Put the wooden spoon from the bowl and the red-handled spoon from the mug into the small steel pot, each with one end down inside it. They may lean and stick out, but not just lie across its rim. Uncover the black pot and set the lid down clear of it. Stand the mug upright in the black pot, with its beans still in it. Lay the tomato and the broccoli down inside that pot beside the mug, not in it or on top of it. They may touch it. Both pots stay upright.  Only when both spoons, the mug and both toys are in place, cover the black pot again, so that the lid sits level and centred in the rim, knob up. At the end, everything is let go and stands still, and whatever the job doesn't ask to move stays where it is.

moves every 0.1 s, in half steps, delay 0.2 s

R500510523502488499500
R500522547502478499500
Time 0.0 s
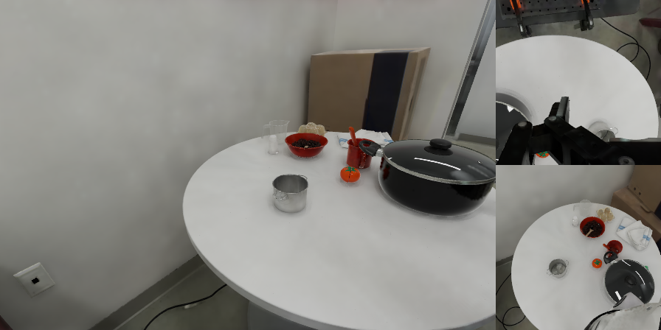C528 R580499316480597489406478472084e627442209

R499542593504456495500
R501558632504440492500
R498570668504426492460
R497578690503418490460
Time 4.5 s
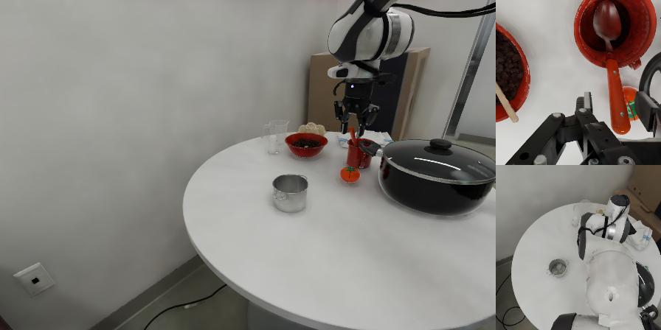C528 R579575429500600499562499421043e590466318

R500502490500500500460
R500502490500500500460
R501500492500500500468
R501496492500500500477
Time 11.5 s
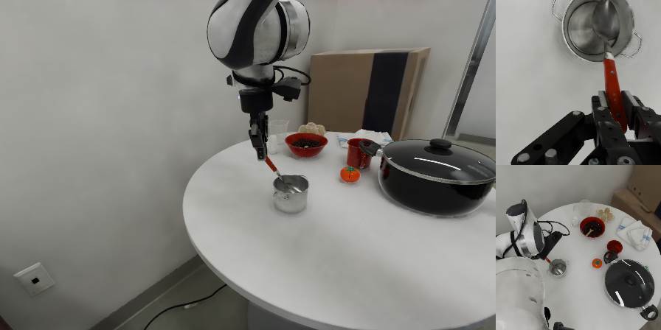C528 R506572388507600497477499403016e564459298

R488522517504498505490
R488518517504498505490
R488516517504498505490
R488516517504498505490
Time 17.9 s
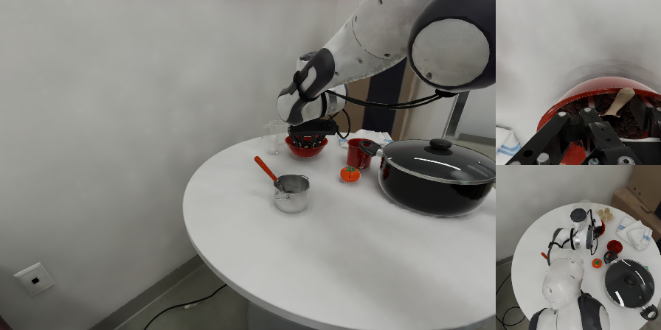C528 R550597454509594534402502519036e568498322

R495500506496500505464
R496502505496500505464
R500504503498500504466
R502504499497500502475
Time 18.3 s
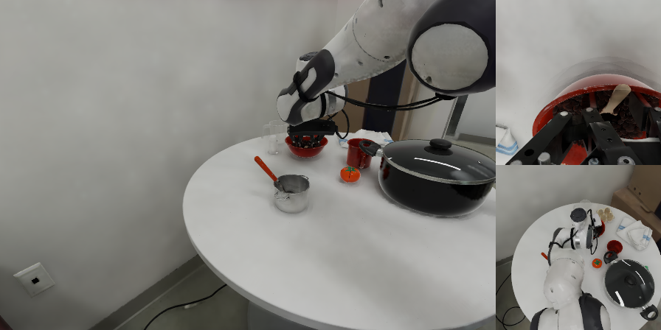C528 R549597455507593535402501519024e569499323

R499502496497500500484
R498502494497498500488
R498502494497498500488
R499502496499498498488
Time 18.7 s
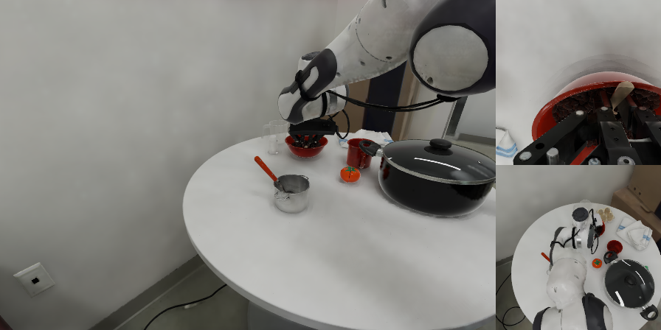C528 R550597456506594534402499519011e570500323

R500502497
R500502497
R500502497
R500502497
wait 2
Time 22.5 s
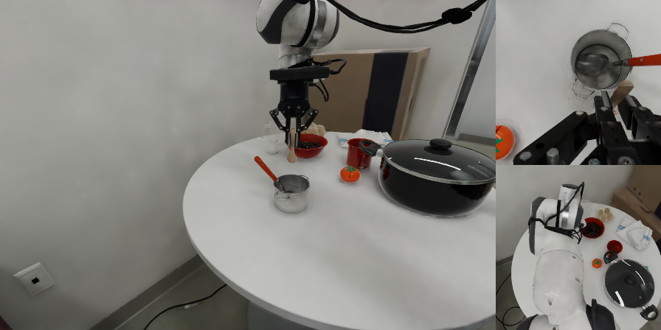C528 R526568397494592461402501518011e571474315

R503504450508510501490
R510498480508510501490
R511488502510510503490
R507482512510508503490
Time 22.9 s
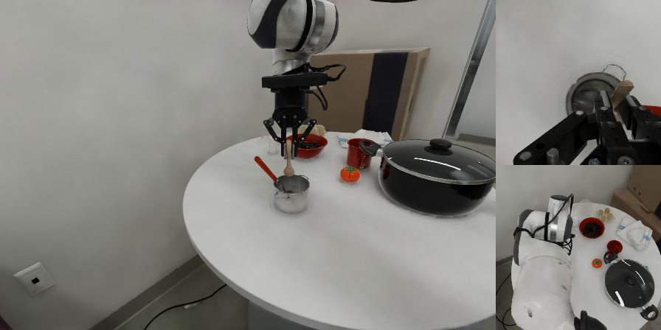C528 R522571383494591460402502518011e569464307

R504480515510508503490
R502480516510508503490
R502482513507506502490
R502486509506504501490
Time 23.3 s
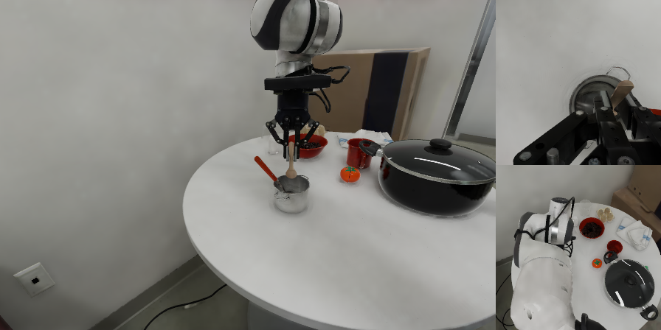C528 R523571382493592461402501520011e570462306

R501494504
hold
R500506500
R501506502
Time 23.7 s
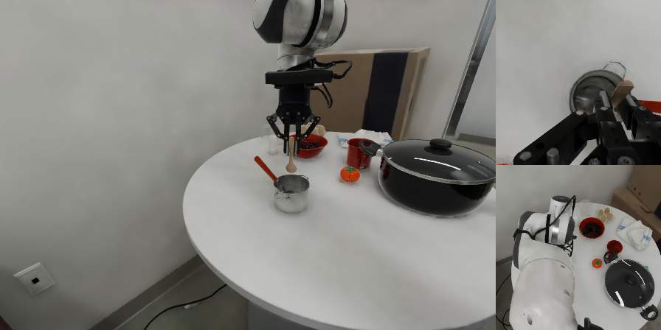C528 R524568383492593464402500522011e571459304

R500504503
R498502504
R498502504
R498502504
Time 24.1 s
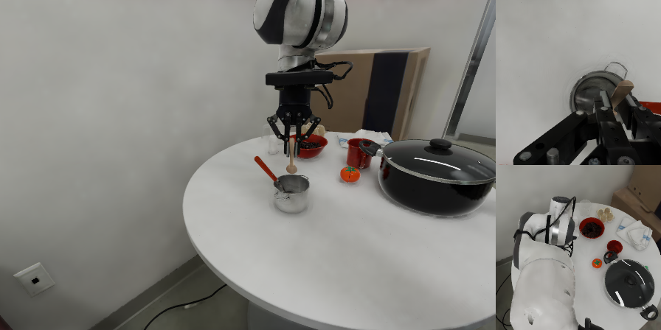C528 R524568383492593464402500522011e571459304

R498502504
R498502504
R498502504
R498502504
R498502504
R498500504
R498500504
R498502504
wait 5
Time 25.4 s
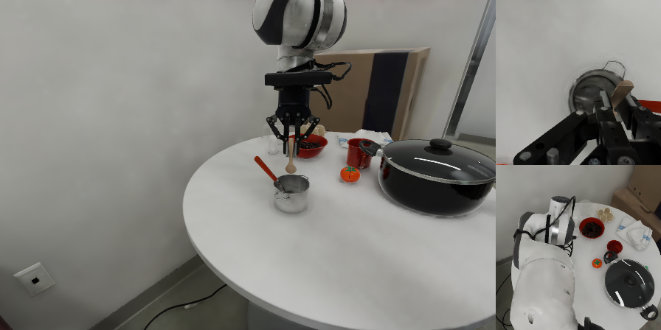C528 R523569384492593464402500522011e571460305

hold
R503498498
R506520501
R506544505
R509564508
R507578512
R502572516
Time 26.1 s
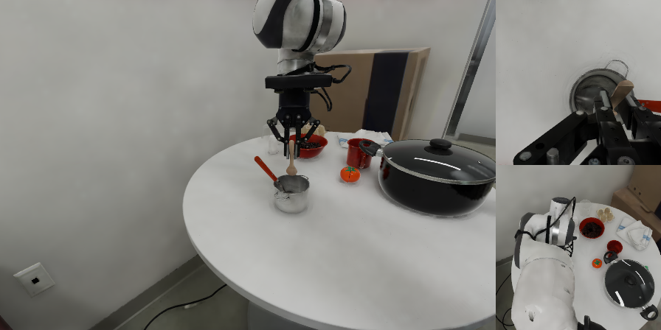C528 R525573384493593463403501522011e570462306

R498560514
R495542514502498506490
R494528512500498507490
R492516509500498507490
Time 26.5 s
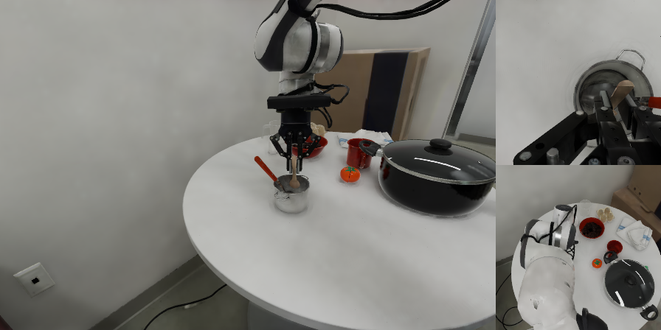C528 R526583385495593463403503523011e569466309

R490508507502498509490
R489504506502498509490
R489502506502498509490
R488502504500498507490
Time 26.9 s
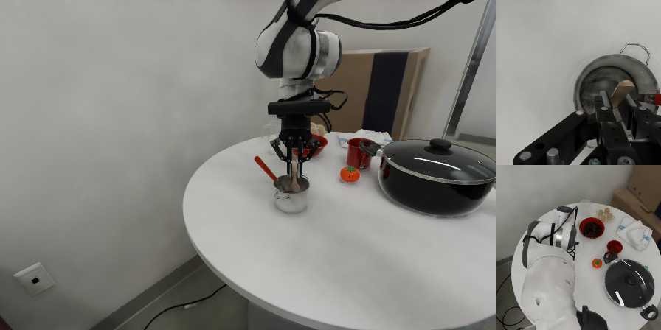C528 R527585385495593463403503523011e569468310

R490502503500498507490
R492502503500498507490
R494502502
hold
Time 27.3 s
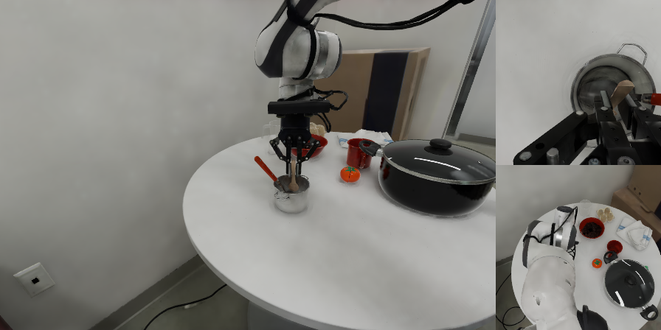C528 R526584386493593463403502522011e569468310

hold
hold
hold
hold
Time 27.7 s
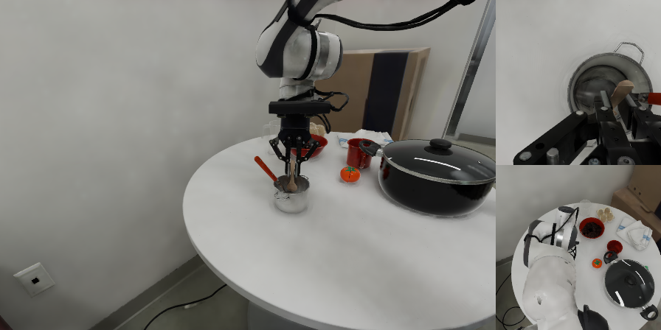C528 R525585386491593463402500522011e569468310

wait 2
R502500499502500499514
R502498499502500499514
R502476499502500499514
R502454496499500498507
R508434497
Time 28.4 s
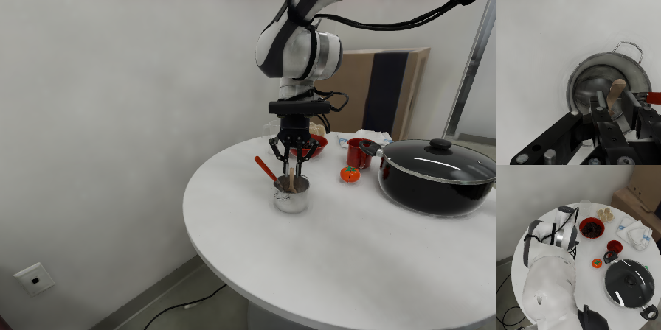C528 R525585386491593464402499522022e569468310

R515418494500500497500
R556416491504500495500
R596420488505502494500
R646430481508500491540
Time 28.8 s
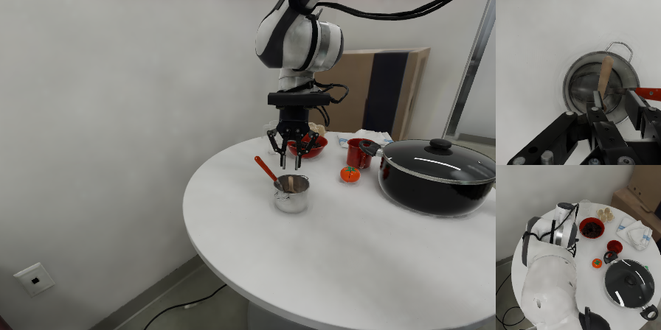C528 R524579388490593466402497522025e570465309

R678436477513500490540
R692442477517498492540
R696446471518498494535
R692450467519498496527
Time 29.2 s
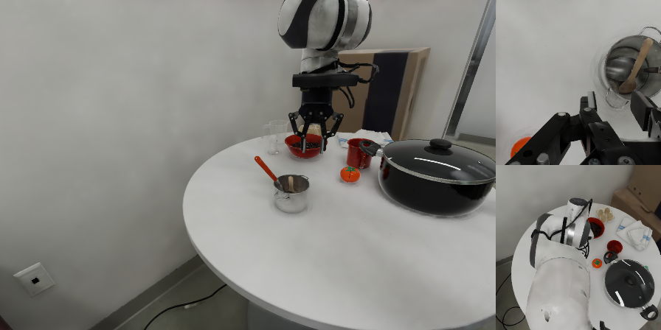C528 R542570391493596471403499523040e576456305

R689452466521498494518
R685454467521498494510
R681454468521496494500
R679456469519496496500
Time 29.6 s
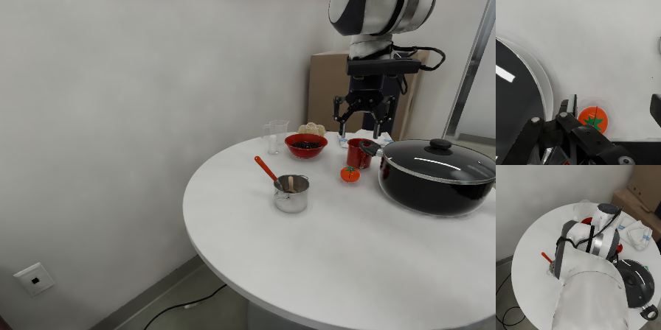C528 R575563393496598483403500524072e588445297

R678456472520496497500
R662458474519496496500
R646462476518496497500
R609468476515496496500
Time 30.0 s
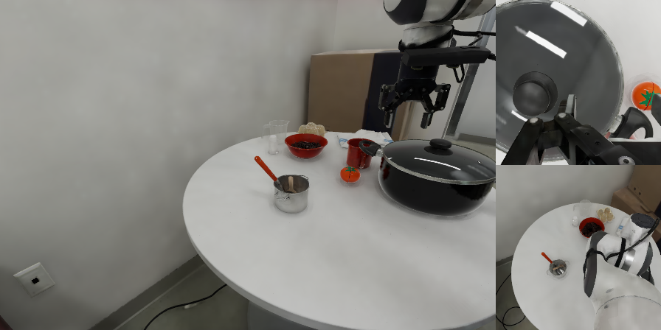C528 R603558393498600493403500524072e597439290

R583474478510496497500
R546482478506496498500
R521488482504496499500
R508492484
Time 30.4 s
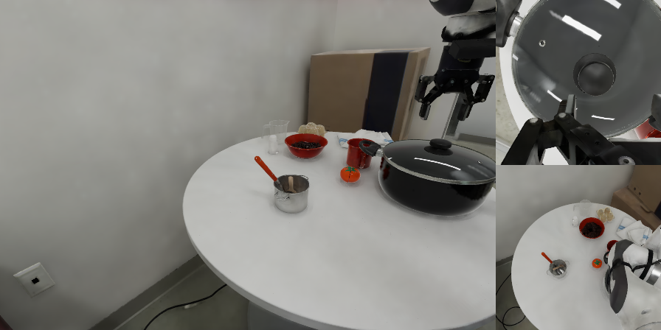C528 R617555392499600499403500524072e602436286

R504492485
R504492485
R504492485
R502492486
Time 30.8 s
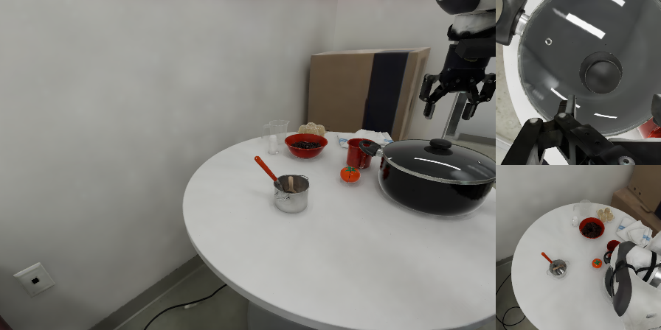C528 R619554391499600500403499524072e603436285

R502492489
R500496493
hold
hold
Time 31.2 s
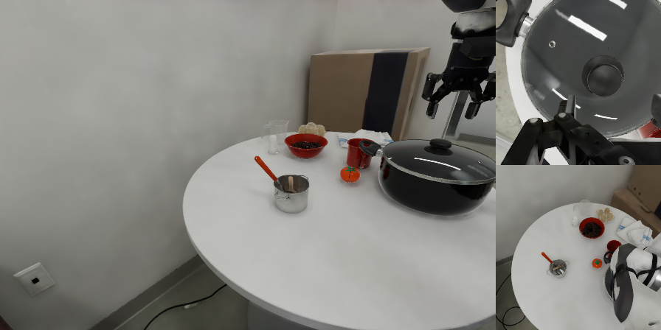C528 R619553390499600500402499522072e604435284

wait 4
R502502503
R502502503
R502502503
hold
hold
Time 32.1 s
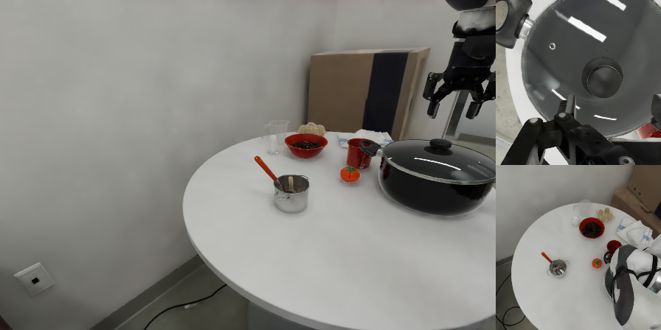C528 R619553389499600500402499522072e604434283

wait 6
R500498503
R501524504
R501550502
R501572502
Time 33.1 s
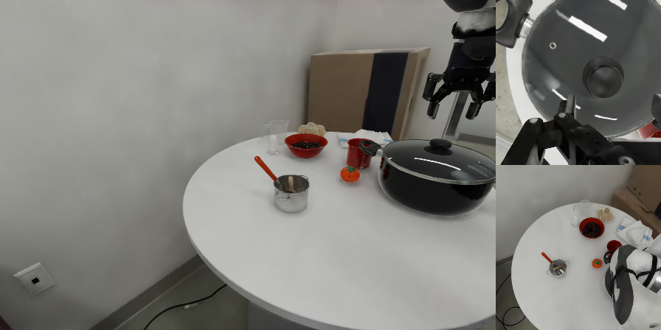C528 R619554389500600500402500522072e604435284

R499586498
R498580497
R494568495
R494550495
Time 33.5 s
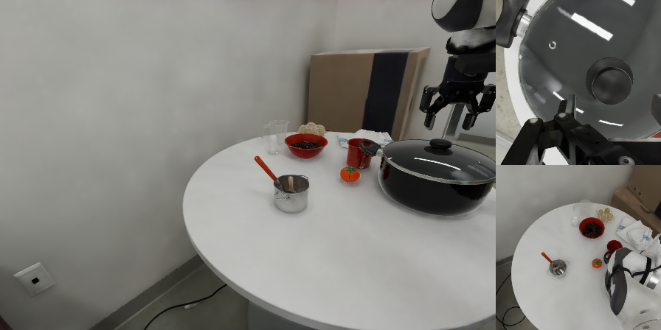C528 R620562390502600500403502522072e602437288

R494536495
R495520494502500506500
R495512494500500507500
R492506493500500507500
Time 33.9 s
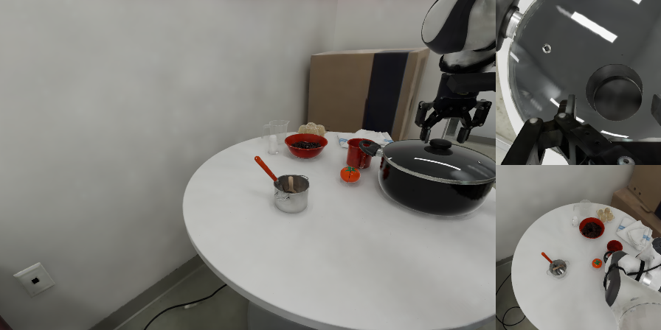C528 R620570391503600500403503522072e599440293

R492504493500500507500
R492504493500500507500
R492504493500500507500
R494502492502500506460
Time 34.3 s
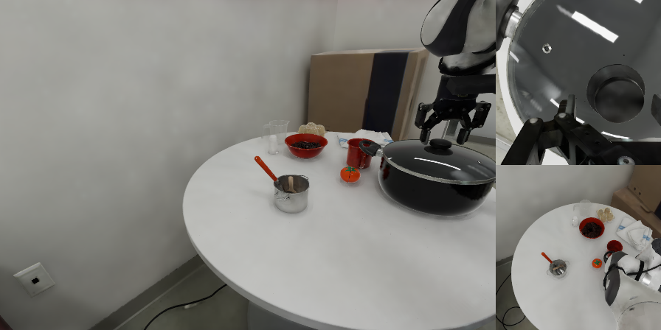C528 R620571391503600500403503522072e599440293

R497502492501500504460
R497500492501500502460
R496498495501500502460
R495496496501500502460
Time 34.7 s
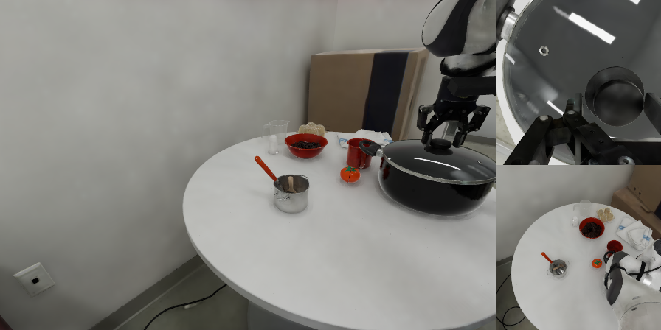C528 R620572390501600500402501522051e600440294

R498496497501500502460
R498496497501500502460
R498496497501500502460
R498496497
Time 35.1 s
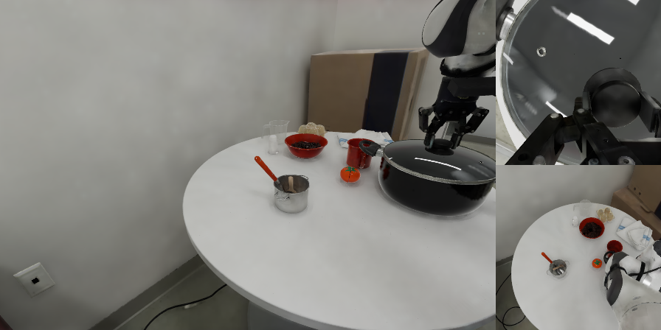C528 R620572390500600500402500522046e600440293

R499496498
hold
hold
hold
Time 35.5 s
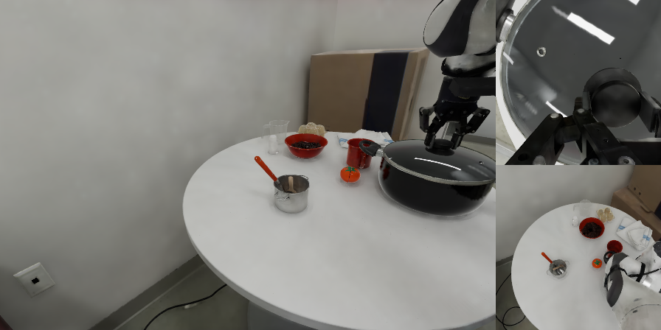C528 R620571390500600501402500522046e600440293

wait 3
R498476501
R498454501
R477440482
R457432462
R418442424
R386454393
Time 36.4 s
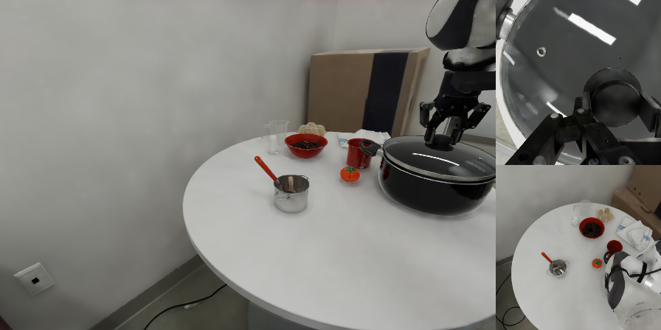C528 R618567390499600502402498521046e601438290

R362470371495504496490
R352480361
R352486361
R357490365
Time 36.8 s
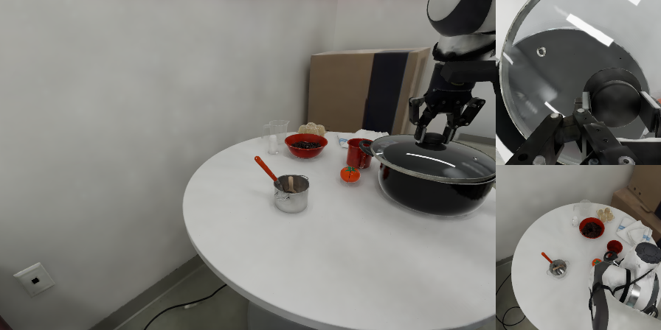C528 R601562377499600500402499521046e604432278

R365502376506504498490
R371514384506504498490
R396560408506504498490
R417600429505504496490
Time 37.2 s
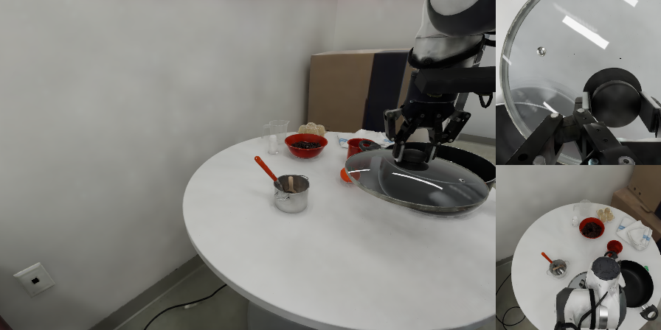C528 R578563356499600498402499520046e606429266

R454626462505506496490
R476642488502506496490
R490630507502506496490
R494614519501504494490
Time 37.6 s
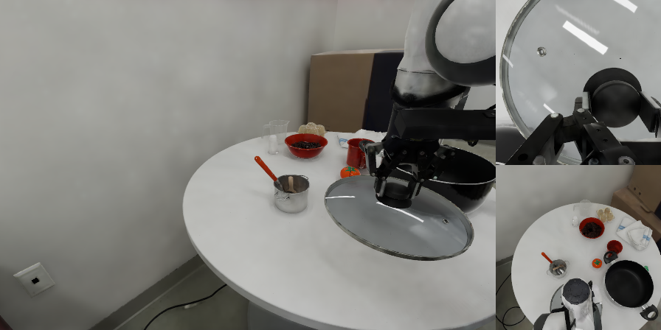C528 R565575343498600500402498520046e603430267

R494588522
R494568525
R493548528
R493538528
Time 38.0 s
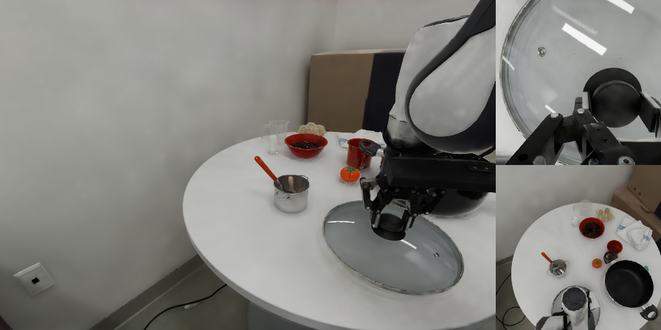C528 R565591341499600500402499522046e592434278

R495526526
R496518525
R498512524
R497510522
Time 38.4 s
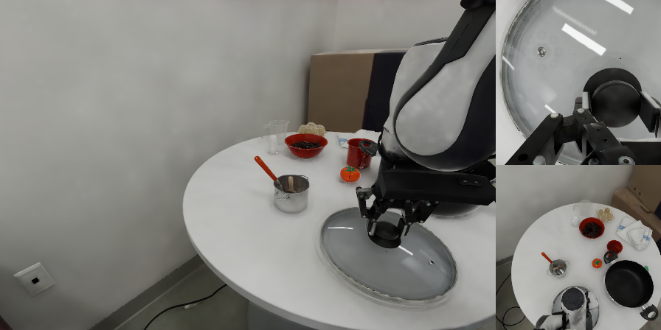C528 R565595341500600500402500522046e588436283

R497508520
R498508511
R499506506
hold
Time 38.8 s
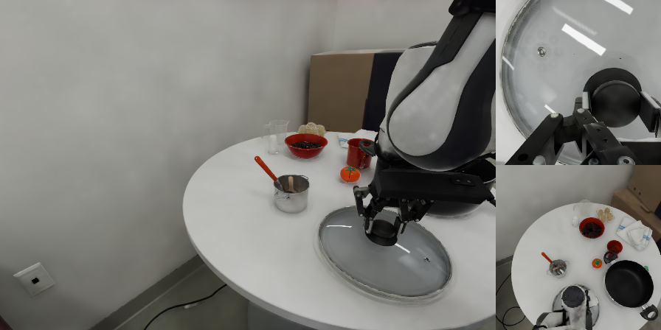C528 R564596344500600501402500522046e587438284

hold
hold
hold
hold
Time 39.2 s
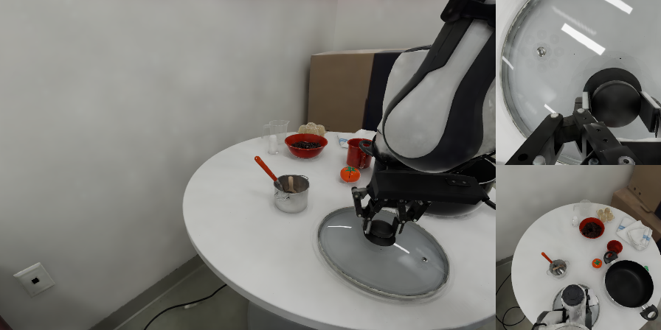C528 R564597345500600501402500522046e586438285

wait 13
R500496497500500500523
R500496497500500500523
R500474497500500500523
R502456496500500500518
R513434510497500500510
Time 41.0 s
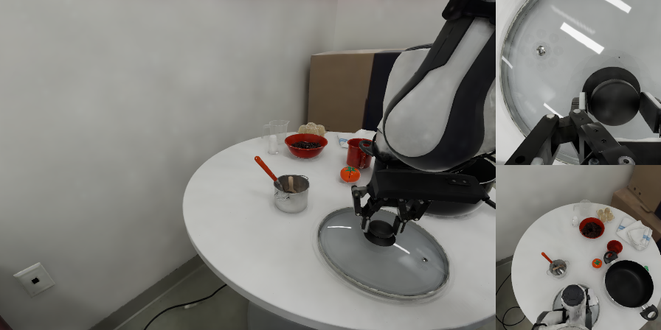C528 R564596345500600501402500522056e587438284

R524416525
R545414567495500496472
R559418606494500495472
R571436639494500495475
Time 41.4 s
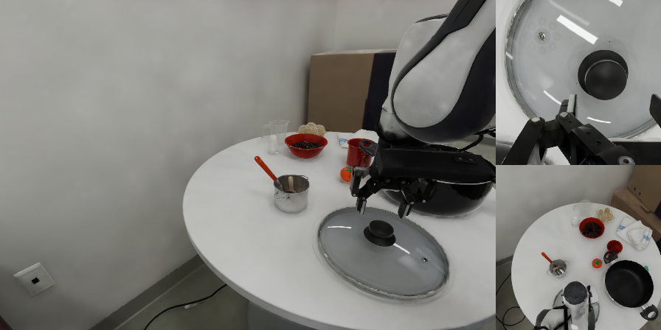C528 R565584349497600503402497522067e593434278

R582456661494500492484
R584476669491500492493
R580494675490500490500
R575508678488498491500
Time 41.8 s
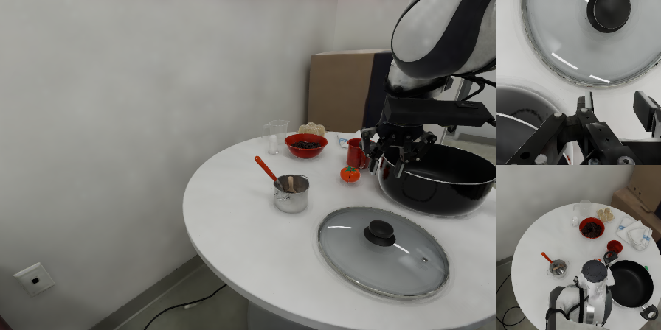C528 R573572367496600505403495522041e598433277

R573518682488498491500
R575524684488498491500
R574526687488498491500
R574532687490498493500
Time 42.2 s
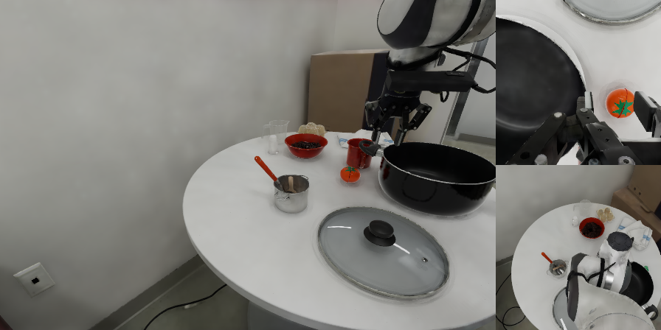C528 R586565394497600505403496523042e596439290

R570536687488498494500
R563550672488498494500
R555562658489498496500
R539582623489498496500
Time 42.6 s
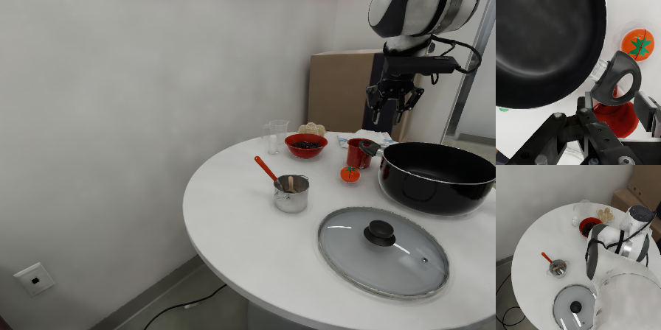C528 R596561416498600505403497523042e595448303

R526594592489498496500
R515588556488500497500
R505574531489500498500
R502560516490500500500
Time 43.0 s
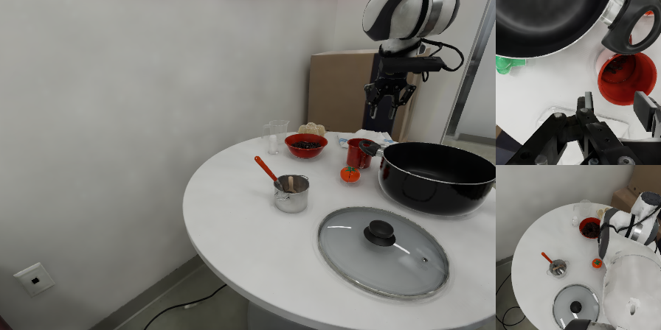C528 R602565434499600504403498522042e596461316

R502550506490500500500
R503546500490500500500
R504548499490500500500
R504546502492500499500
